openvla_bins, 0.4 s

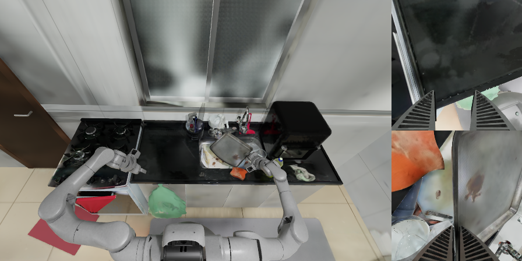R 391 192 1356, -12 -8 99, -56 -82 -13, 8. L -375 269 1205, 7 38 92, 94 28 -19, 64. Camera 1268, 3 -63 -77

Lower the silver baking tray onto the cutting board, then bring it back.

125 130 126 130 129 128 0 128 128 128 128 128 128 139
